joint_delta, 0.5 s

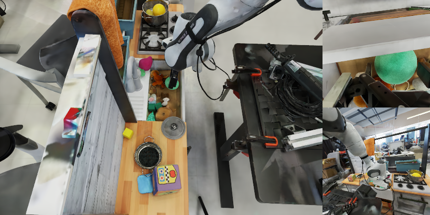R joints -15 69 -2 -91 42 163 -52, 593 -191 -50, 14 13 -98, 6 99 14, 75. Camera 600 366 775, 4 -45 -89, -100 -7 0

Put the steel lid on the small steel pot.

R619271448283485493584457
